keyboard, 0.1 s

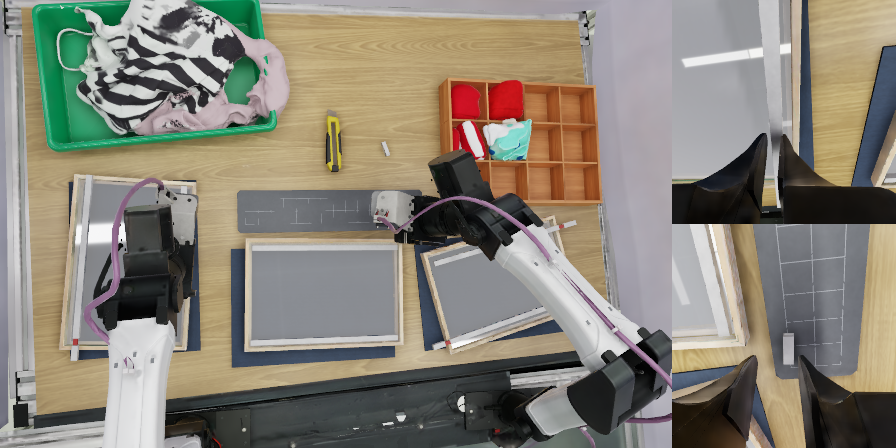R 291 828 59, -40 92 1, 5 1 100, 33. L -123 807 -34, 0 98 21, 100 1 -6, 9. Camera 864, 18 98 7, 98 -18 0

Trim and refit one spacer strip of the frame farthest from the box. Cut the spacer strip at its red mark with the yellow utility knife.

R> f2 x1 L> w1 x9
